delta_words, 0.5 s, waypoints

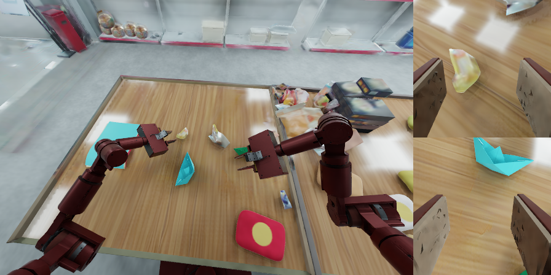R 132 493 195, -65 76 2, -16 -15 98, 36. L -169 594 373, 59 61 54, 50 25 -83, 41. Base. Head 0 58. Camera 744, 1 85 53, 100 -1 0

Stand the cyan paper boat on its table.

R right 0 close 1 L left 2 up 18 near 26 tipaway 1 cw 4 tipleft 2 close 5 B500500500 E500500
